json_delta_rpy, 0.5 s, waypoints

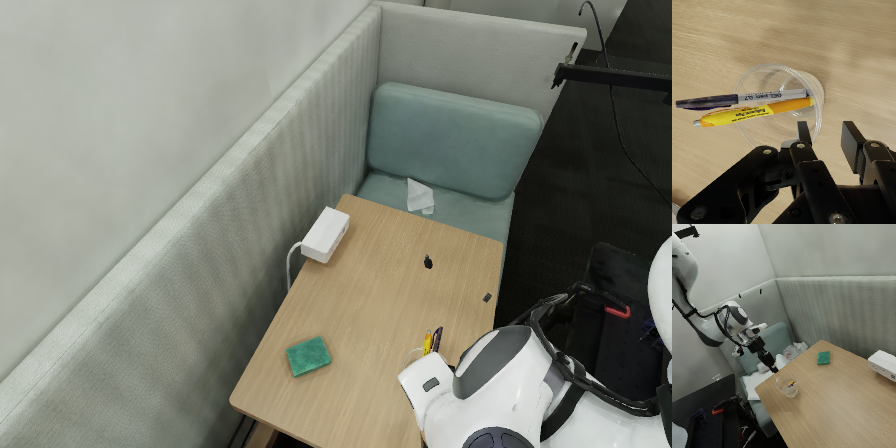R 354 220 113, 13 -41 -90, -28 85 -44, 29. Camera 410 490 796, 33 -57 -75, -83 -55 5

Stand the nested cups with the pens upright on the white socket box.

{"arm": {"position": {"x": 10.6, "y": -21.7, "z": -54.4}, "rotation": {"roll": 0.4, "pitch": -0.1, "yaw": 0.4}}}
